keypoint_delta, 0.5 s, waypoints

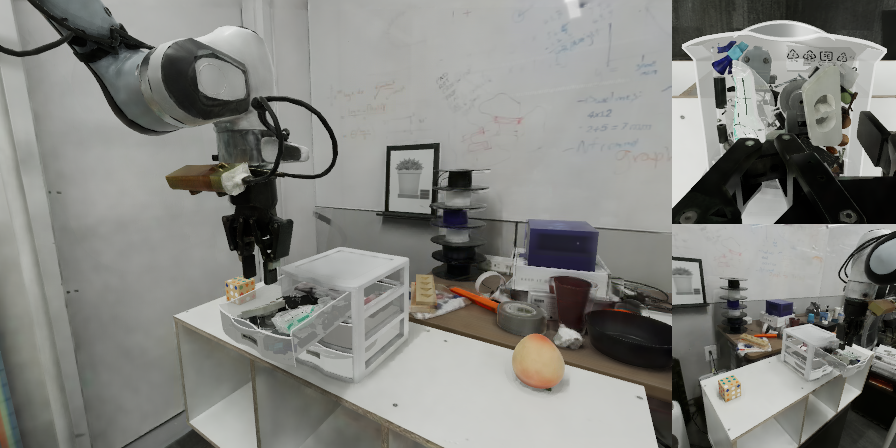R -127 168 501, 0 100 0, -80 0 61, 48. Camera 366, -1 18 98, 100 3 0

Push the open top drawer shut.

R499495500497500500504501495
